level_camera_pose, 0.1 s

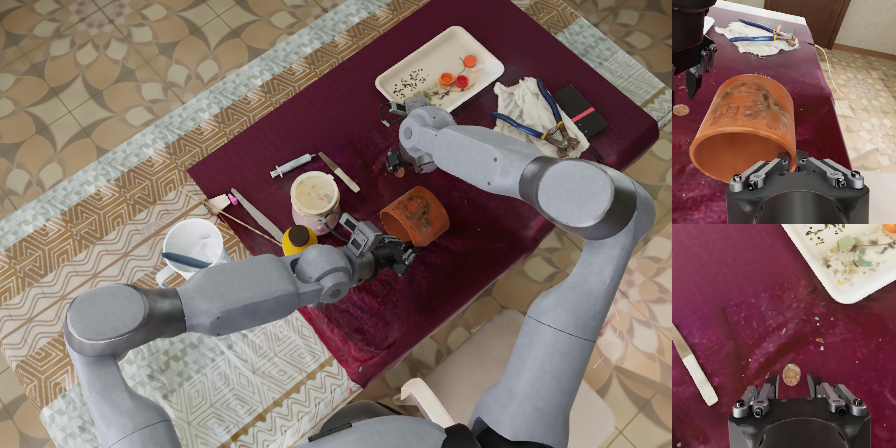R 150 1134 581, -3 96 26, 99 -1 15, 37. L 179 1098 379, 69 62 37, 61 -23 -76, 8. Camera 1158, 0 93 37, 100 0 0
R538783395497596526599499515037 L545775345569562537561477424008

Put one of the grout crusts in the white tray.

R537784395496596526599500515038 L545775345569562537561477424000
